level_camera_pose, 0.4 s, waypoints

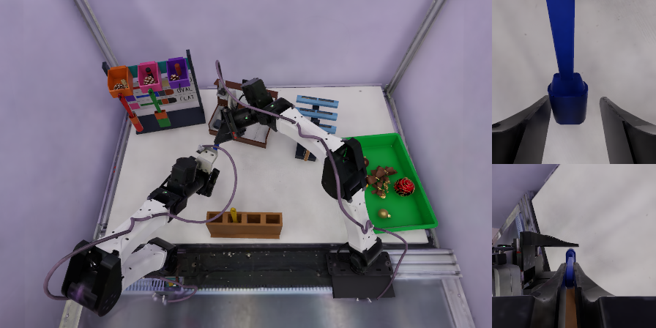R -112 759 512, -90 44 -4, 29 66 69, 7. L -158 870 428, 33 61 72, 88 9 -47, 55. Camera 973, -2 88 48, 100 3 0
R472690378410544496529566569007 L461718357533561572588509453055

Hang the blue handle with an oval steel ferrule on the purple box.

R472690378410544496529566569000 L460717358531560573588510454055
